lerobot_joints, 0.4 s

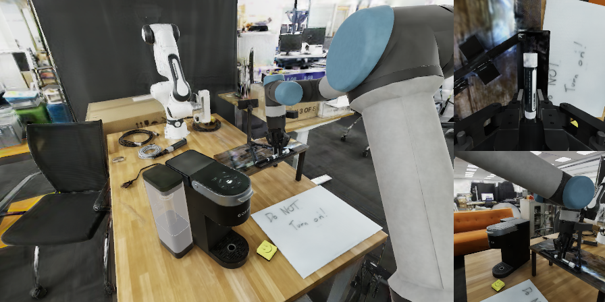R joints -210 -52 76 -104 -94 65, 647 -241 226, -18 2 -98, -98 9 18, 16. Camera 156 415 682, 68 -54 -49, -63 -77 -3
{"j1.pos": -210.1, "j2.pos": -51.9, "j3.pos": 75.6, "j4.pos": -104.5, "j5.pos": -94.1, "j6.pos": 65.3, "grip.pos": 18}

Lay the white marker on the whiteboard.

{"j1.pos": -210.3, "j2.pos": -53.4, "j3.pos": 75.7, "j4.pos": -103.1, "j5.pos": -94.2, "j6.pos": 65.2, "grip.pos": 0}
